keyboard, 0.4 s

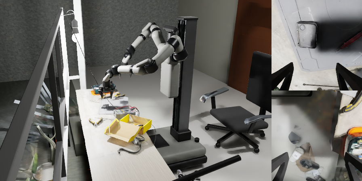R -94 677 2209, 2 100 -1, -94 1 -35, 89. L -221 720 1827, -1 100 1, 99 1 -16, 67. Camera 816, 0 34 94, 100 0 0

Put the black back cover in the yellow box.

L> a12 f29 w18 x1
